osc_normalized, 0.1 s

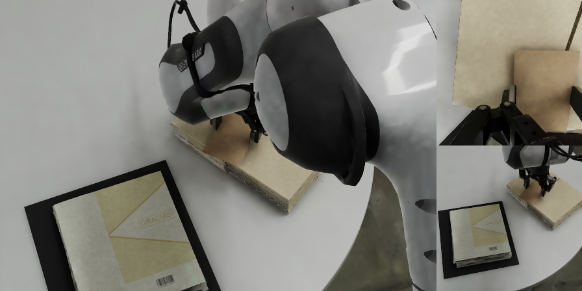R 644 76 68, 1 0 -100, -59 -81 0, 62. Camera 1 217 1032, 54 -9 -84, -17 -98 0

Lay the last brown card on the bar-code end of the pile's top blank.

[-0.154, 0.142, 0.014, -0.003, 0.017, -0.145, -0.08]
